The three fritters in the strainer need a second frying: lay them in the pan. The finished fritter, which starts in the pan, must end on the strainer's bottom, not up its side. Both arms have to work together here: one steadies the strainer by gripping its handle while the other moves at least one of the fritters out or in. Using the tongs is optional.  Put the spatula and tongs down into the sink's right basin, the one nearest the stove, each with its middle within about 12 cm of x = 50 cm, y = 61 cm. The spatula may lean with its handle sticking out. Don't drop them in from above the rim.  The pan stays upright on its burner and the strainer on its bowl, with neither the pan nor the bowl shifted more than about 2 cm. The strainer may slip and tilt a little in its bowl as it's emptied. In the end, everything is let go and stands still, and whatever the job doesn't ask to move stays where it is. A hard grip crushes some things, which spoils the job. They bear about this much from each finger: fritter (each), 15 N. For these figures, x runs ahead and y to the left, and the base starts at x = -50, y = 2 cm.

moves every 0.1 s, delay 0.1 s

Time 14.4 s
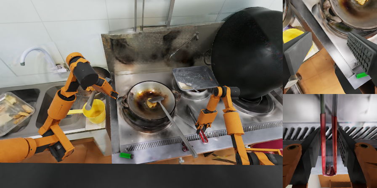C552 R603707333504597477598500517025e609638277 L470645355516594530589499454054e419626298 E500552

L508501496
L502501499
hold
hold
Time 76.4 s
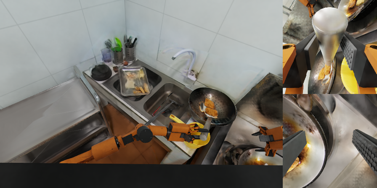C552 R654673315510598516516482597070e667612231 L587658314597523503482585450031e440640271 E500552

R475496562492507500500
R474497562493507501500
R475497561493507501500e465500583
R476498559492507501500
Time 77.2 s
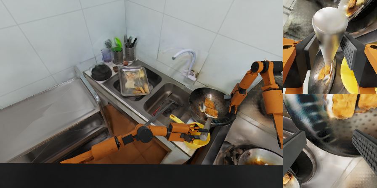C552 R636677362508599490538506592070e637614295 L587658314597523503482585450031e440640271 E500552

R488509528496503500500
R491504518498501500500
R496502508
R499500502
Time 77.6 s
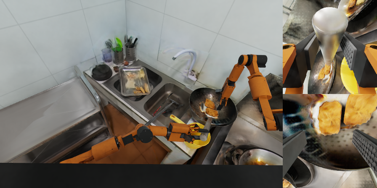C552 R633680370508599485541511591070e629608306 L588658314597523503481585450031e440640271 E500552

hold
hold
R502506498
R504513496
R508525493
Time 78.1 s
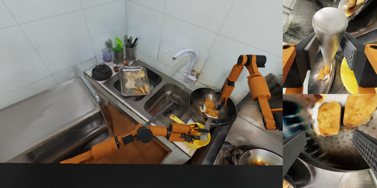C552 R633682370508599485541510591070e629609306 L588658314597523503481585450031e440640271 E500552

R511535490499499501500
R510534490
R507529492
R501520496
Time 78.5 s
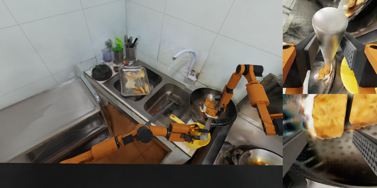C552 R637695367507599485540511591070e629612303 L588659314597523503481585450031e440640271 E500552

R497514498
R493508502e488504502
R490504505e487502504
R491502503
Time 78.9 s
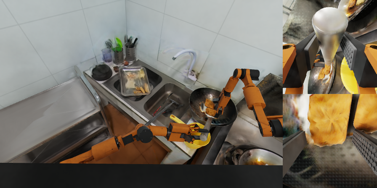C552 R635699367507599484540512591070e626614303 L588658314597523503481585451031e440640271 E500552

R495501502
R497500501500499500495
R498499501500499500495
R500499500500500500495
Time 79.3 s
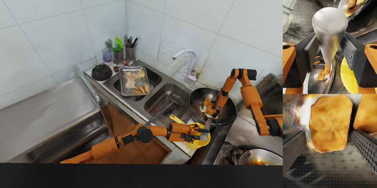C552 R634699368507599485540511591066e625614304 L588658314597523503481585450031e440640271 E500552

R500499500500500500495
R500499500500500500495
R500499500500500500495
R500499500500500500495
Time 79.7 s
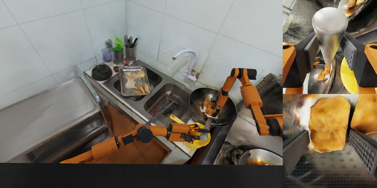C552 R633699368507599485539511591060e625614304 L588659314597523503481585450031e440640271 E500552

R500499500500500500495
R500500500500500500495
R500501500500500500495e494502501
R500500500500500500495e494501501
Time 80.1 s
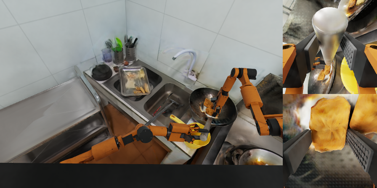C552 R634698368507599485539511591054e624614304 L588659314597523503481585450031e440640271 E500552

R499500500500500500495
hold
hold
hold
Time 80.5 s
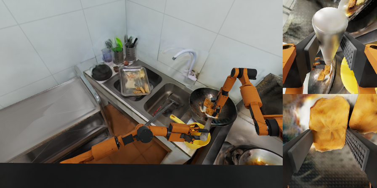C552 R633698368508599485539511591051e624614304 L588659314597523503481585451031e440640271 E500552

hold
hold
R500500500500500500495
R500500500500500500495
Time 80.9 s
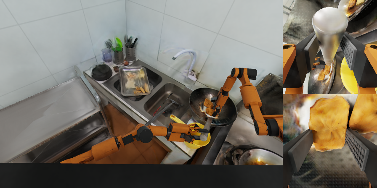C552 R633698368508599485539511591051e624614304 L588659314597523503481585450031e440640271 E500552

R500494500500500500495
R500489500500500500508
R500484499
R500480500500500500495
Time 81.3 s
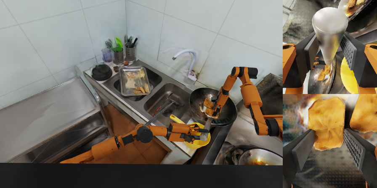C552 R633695367507598484539512591047e624614304 L588659314597523503481585451031e440640271 E500552

R500483500500500500495
R501486500500500500495
R501493500500500500495
R500498501500500500495
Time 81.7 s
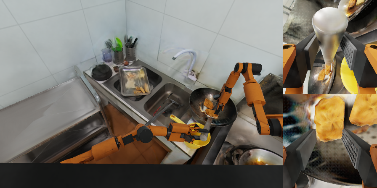C552 R633689367508598484539512591041e625613304 L588659314597523503481585451031e440640271 E500552

R500499500500501500495
R500500500500501500495
R500500500500500500495
R500500500500500500495
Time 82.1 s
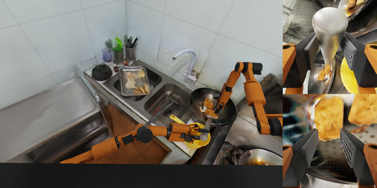C552 R633689367507598484539512591033e625613304 L588659314597523503481585451031e440640271 E500552

R500500500500500500495
R500500500500500500495
R501500500500500500495
R500500500500500500495
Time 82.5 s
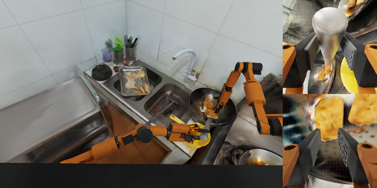C552 R633689367507598484539512591027e625613304 L588659314597523503481585451031e440640271 E500552

R500500500500500500495
R500500500500500500495
R500500500500500500495
R500500500500500500495
